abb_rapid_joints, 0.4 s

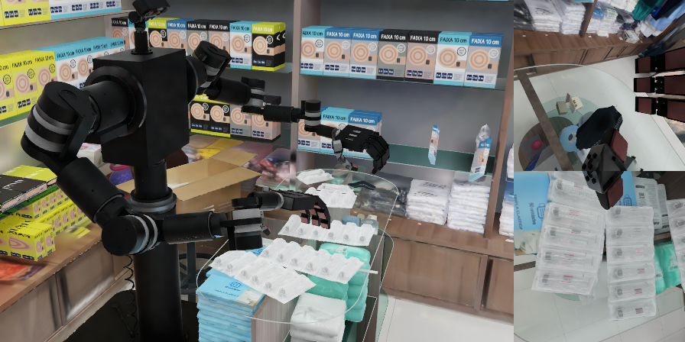R joints 146 -81 -109 -48 88 72 -73, 528 -144 113, -61 59 -53, 79 36 -50, 117, tips -37 84 168, 69 208 225, 69 236 200, 64 257 170. L joints 35 33 140 64 20 24 114, 652 616 81, 23 -72 -66, -94 -34 4, 65, tips -23 -98 158, -17 -162 173, -24 -186 151, -25 -204 122. Camera 995 -1610 873, -32 88 -34, 94 35 0
T_ROB_R: MoveAbsJ [146.0,-81.4,-109.5,-48.4,88.0,71.7,-73.0], vmax, fine, tool0;
T_ROB_R: g_MoveTo 117.0;
T_ROB_R: Set_thumb [-36.9,84.1,167.9];
T_ROB_R: Set_index [68.6,208.2,224.9];
T_ROB_R: Set_middle [68.5,236.1,200.1];
T_ROB_R: Set_ring [63.6,257.1,169.7];
T_ROB_L: MoveAbsJ [35.4,32.9,139.9,63.6,20.3,24.3,114.2], vmax, fine, tool0;
T_ROB_L: g_MoveTo 65.1;
T_ROB_L: Set_thumb [-23.5,-97.5,158.4];
T_ROB_L: Set_index [-16.8,-161.6,172.8];
T_ROB_L: Set_middle [-24.4,-186.3,150.6];
T_ROB_L: Set_ring [-24.6,-203.6,121.6];

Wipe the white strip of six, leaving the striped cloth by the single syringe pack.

T_ROB_R: MoveAbsJ [149.5,-90.3,-111.0,-36.0,85.1,60.6,-77.0], vmax, fine, tool0;
T_ROB_R: Set_thumb [-36.8,84.2,167.8];
T_ROB_R: Set_index [69.3,208.4,225.0];
T_ROB_R: Set_middle [68.9,236.1,200.1];
T_ROB_R: Set_ring [63.6,257.0,169.7];
T_ROB_L: g_MoveTo 64.8;
T_ROB_L: Set_thumb [-23.5,-97.6,158.2];
T_ROB_L: Set_index [-16.3,-161.8,172.9];
T_ROB_L: Set_middle [-24.0,-186.8,151.0];
T_ROB_L: Set_ring [-24.5,-203.7,121.6];
